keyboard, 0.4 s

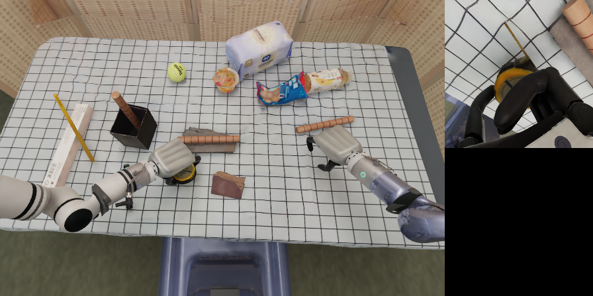R 270 653 224, -25 96 -10, -36 0 93, 44, tips -9 87 125, -20 125 145, -22 77 84, -37 81 73, -51 82 59. L -116 674 185, 17 97 -19, 71 1 70, 71, tips -1 77 137, 14 140 149, 16 79 82, 31 83 70, 47 86 60. Camera 739, -1 93 36, 100 1 0

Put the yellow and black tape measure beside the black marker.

R> z6 L> a46 f3 s8 e6 x45
